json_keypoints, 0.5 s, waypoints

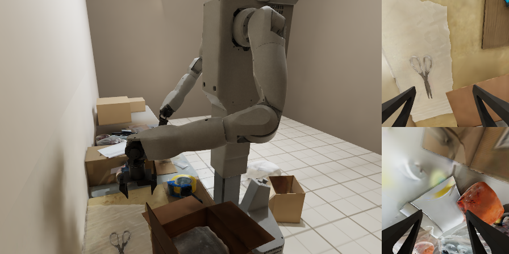R 301 -437 100, 27 8 -96, 93 25 28, 71. L 548 251 192, -3 -10 -100, -98 17 1, 90. Base. Camera 638 1027 745, -34 -87 -34, -93 37 0
{"right": {"points": [268.7, -447.3, 214.8, 258.9, -448.4, 86.9, 343.2, -426.0, 112.5]}, "left": {"points": [551.4, 262.7, 311.5, 494.2, 260.6, 192.6, 602.4, 241.7, 191.7]}, "base": [0.0, 0.0, 0.000]}

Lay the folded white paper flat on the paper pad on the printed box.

{"right": {"points": [335.5, -599.8, 179.4, 331.8, -601.3, 50.9, 415.7, -579.1, 81.1]}, "left": {"points": [551.4, 262.6, 311.5, 494.1, 260.6, 192.6, 602.2, 241.7, 191.5]}, "base": [-0.1, -0.1, 0.000]}
